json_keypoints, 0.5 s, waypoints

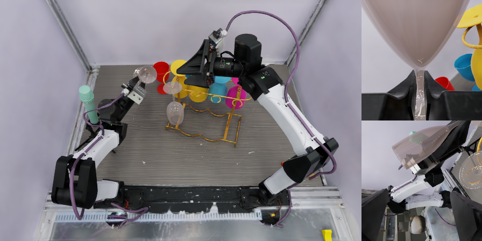R 291 20 442, 26 96 -14, 32 -22 -92, 86. L 388 172 339, 72 -60 34, -35 -75 -57, 8. Camera -170 25 965, 50 2 -87, -1 -100 -2
{"right": {"points": [260.1, -94.8, 458.3, 273.9, 31.7, 490.5, 308.2, 8.2, 392.8]}, "left": {"points": [301.0, 243.5, 297.9, 382.8, 161.0, 331.3, 392.7, 182.3, 347.3]}}

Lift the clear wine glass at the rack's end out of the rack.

{"right": {"points": [217.0, -80.2, 434.1, 242.9, 48.3, 442.1, 315.3, -7.3, 386.4]}, "left": {"points": [373.3, 250.6, 157.9, 488.9, 221.5, 174.7, 491.6, 241.3, 178.3]}}
